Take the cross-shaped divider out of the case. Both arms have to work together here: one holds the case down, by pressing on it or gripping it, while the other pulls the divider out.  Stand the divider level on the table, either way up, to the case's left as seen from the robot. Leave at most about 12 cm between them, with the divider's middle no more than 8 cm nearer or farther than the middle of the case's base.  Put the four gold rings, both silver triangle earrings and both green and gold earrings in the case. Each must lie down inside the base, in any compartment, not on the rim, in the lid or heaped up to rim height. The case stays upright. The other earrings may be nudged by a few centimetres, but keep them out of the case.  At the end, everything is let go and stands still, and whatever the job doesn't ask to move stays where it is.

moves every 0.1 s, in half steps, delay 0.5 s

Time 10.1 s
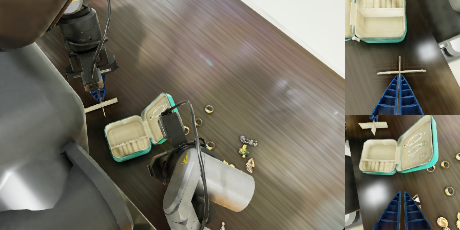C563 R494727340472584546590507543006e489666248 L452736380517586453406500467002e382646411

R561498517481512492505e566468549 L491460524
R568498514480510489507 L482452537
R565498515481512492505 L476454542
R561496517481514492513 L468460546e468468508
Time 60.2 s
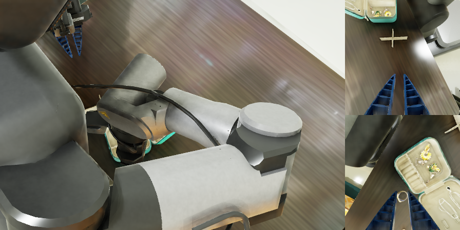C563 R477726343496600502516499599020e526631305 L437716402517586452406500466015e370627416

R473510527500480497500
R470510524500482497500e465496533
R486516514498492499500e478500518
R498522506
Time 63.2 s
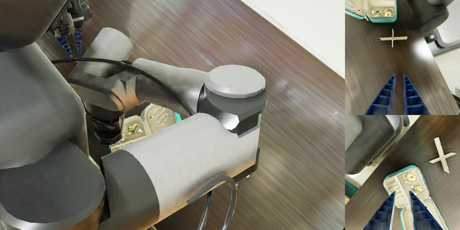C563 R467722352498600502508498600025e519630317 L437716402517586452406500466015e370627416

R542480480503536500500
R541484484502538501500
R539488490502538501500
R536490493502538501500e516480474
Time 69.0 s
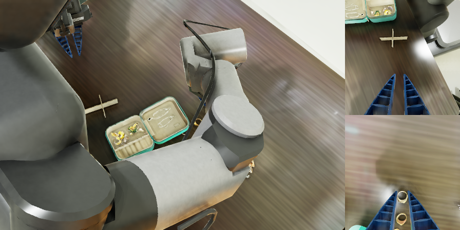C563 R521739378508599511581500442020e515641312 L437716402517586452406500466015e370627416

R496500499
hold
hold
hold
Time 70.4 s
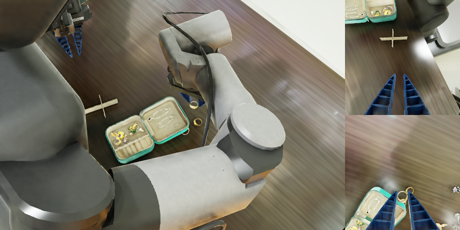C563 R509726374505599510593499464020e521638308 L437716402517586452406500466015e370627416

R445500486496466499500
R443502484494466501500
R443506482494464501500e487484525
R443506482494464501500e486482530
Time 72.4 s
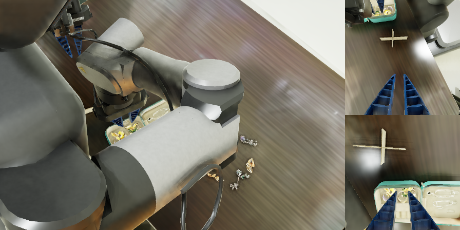C563 R469732363499600500588501547020e510634322 L437716402517586452406500466015e370627416

R500504500500500500506
hold
hold
hold
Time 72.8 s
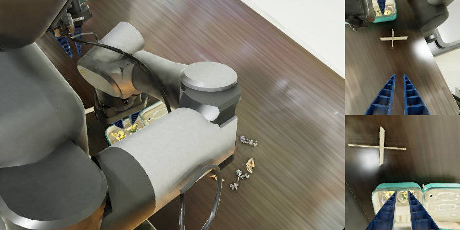C563 R469734363499600500588501547020e510635322 L437716402517586452406500466015e370627416

hold
hold
R502478501
R502454501
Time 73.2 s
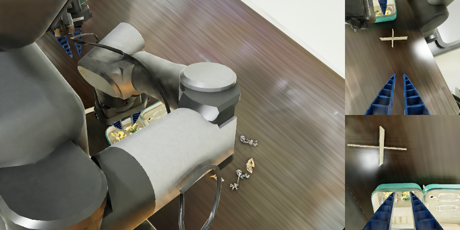C563 R469735363499600500588501547026e510635322 L437716402517586452406500466015e370627416

R512446504500492500500
R523452506500484500500
R543472507501476498500
R554488510503468500500
R559496507500466500505
R560498505498468499505
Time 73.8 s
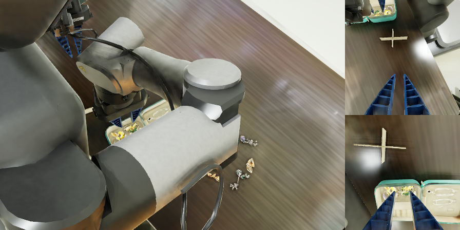C563 R470730363499600499588501548026e511633322 L437716402517586452406500466015e370627416

R561498508500468500500
R561498508500468500500
R563498508501468498500
R562498509500468500500
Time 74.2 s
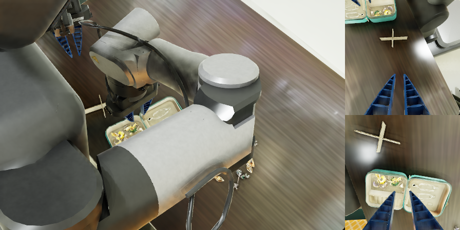C563 R478725364499600500576501565027e516628320 L437716402517586452406500466015e370627416

R562498507500468500500
R562498509501468498500
R561498508500468500500
R559498507500468500500
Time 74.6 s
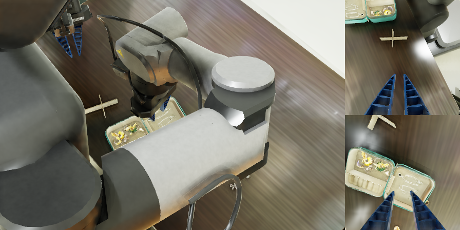C563 R488725366499600499560501580030e520625318 L437716402517586452406500466015e370627416

R537498505500484500500
R527504504500482500500
R529508506500474500500
R524508502500482500500
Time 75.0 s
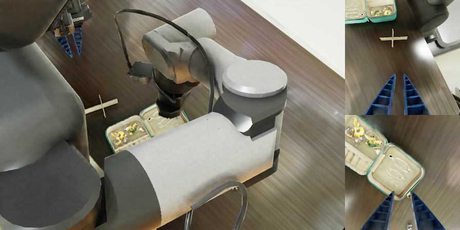C563 R502725367499600500534501594030e524623315 L437716402517586452406500466015e370627416

R513512500500494500500
R506518499
R504518498
R504514498
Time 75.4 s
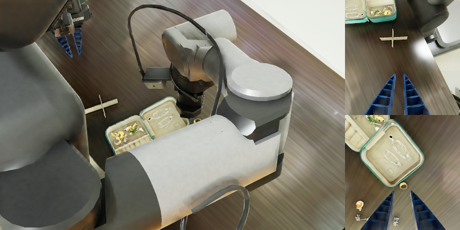C563 R510725368500600500516500599030e525623313 L437716402517586452406500466015e370627416

R504512498
R503514500
R503514500
R503512500
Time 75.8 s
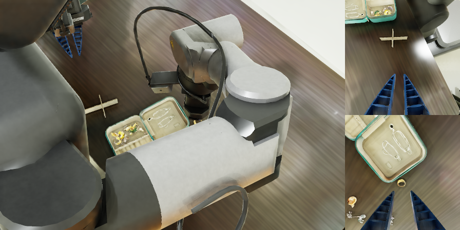C563 R512728369500600500511500599030e524624313 L437716402517586452406500466015e370627416

R501506498
hold
hold
hold
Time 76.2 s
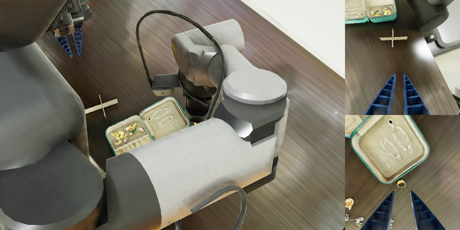C563 R513731369500600500511500599030e523626313 L437716402517586452406500466015e370627416

R496514499
R491528498500498500500
R493534496
R497532497
R500522497
R500514497
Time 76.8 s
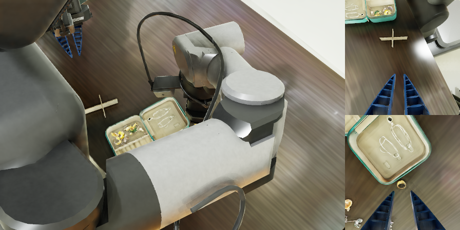C563 R514732369500600500511500599030e523627314 L437716402517586452406500466015e370627416

R500506500500500500495
R500502500500500500495
R500500500500500500490
R500500500500500500490
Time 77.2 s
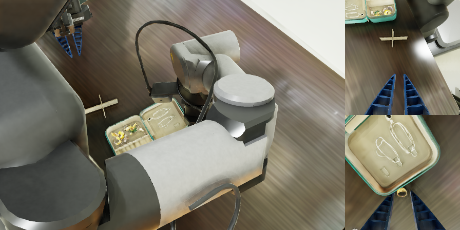C563 R512738368500600500510500599030e521631314 L437716402517586452406500466015e370627416

R502500501500500500490
R500500500500500500490
R500500500500500500495
R500500500500500500495
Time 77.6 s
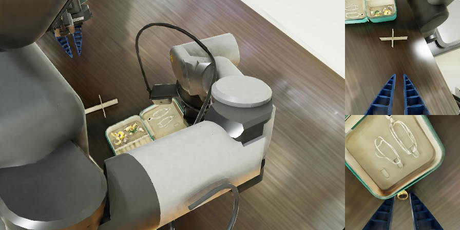C563 R512740368500600500510500599025e520632314 L437716402517586452406500466015e370627416

R500488500500500500495
R500476500500500500505
R502450501
R500432503
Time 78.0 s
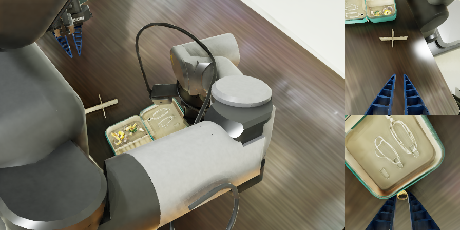C563 R512740368500600500510500599020e520632314 L437716402517586452406500466015e370627416

R501454506
R502484504
hold
hold
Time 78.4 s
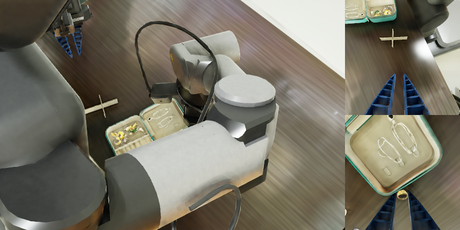C563 R512736368500600499510501599020e521630314 L437716402517586452406500466015e370627416

hold
hold
R479490494500512500500
R462480490500526500500
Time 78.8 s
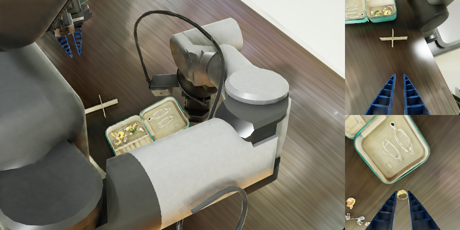C563 R513730368500600500510500599020e524625313 L437716402517586452406500466015e370627416

R452478489500530500500
R450480488500530500500
R450484488500530500500
R453488488500532500500
R453494488500532500500
R452496489502530501500
R452500489502530501500e492520501
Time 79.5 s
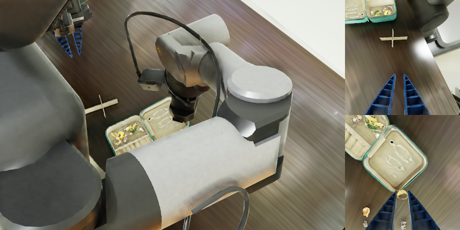C563 R505726366500600499530501596020e525624313 L437716402517586452406500466015e370627416

R452504486500532500500e489524504
R447508485500532500500
R447508485500532500500
R447508485500532500500
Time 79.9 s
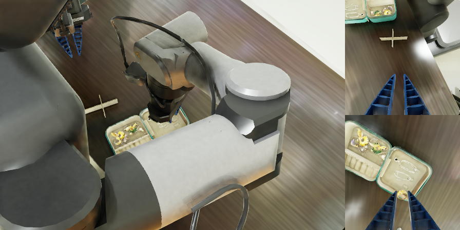C563 R496724363500600499553501585020e524624314 L437716402517586452406500466015e370627416

R447508485500532500500
R453514488500526503500
R462520490500520503500
R477516494500514500500e488504511
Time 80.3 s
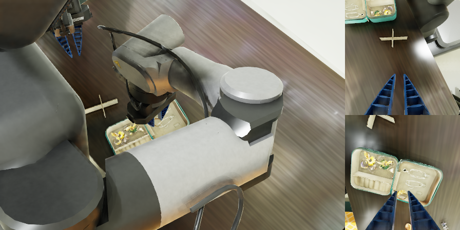C563 R486725360500600500572500569020e522627315 L437716402517586452406500466015e370627416

R491518495e490498512
R502520501
R502522501
R500518500
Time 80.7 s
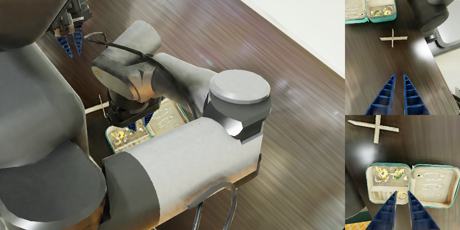C563 R477727358500600500586500551020e519631316 L437716402517586452406500466015e370627416

R500516500
R500514500
R500514500
R500514500
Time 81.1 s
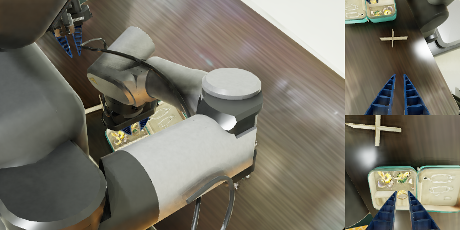C563 R475731357500600500588500548020e517632318 L437716402517586452406500466015e370627416

R500510500500500500514
R500506500500500500506
hold
hold
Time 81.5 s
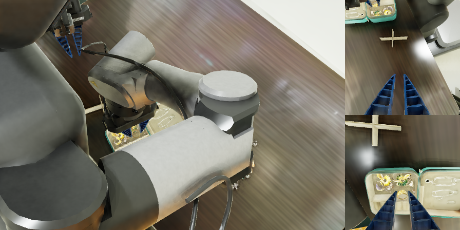C563 R475734357500600500588500548020e516634318 L437716402517586452406500466015e370627416

hold
hold
hold
hold
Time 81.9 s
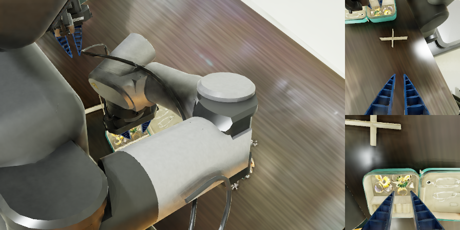C563 R475735357500600500588500548028e515635318 L437716402517586452406500466015e370627416

R500476500
R500450500
R507448504502490501500
R516462505502482504500
R522478505502474507500
R522488505502468507500
R524496502502466507500
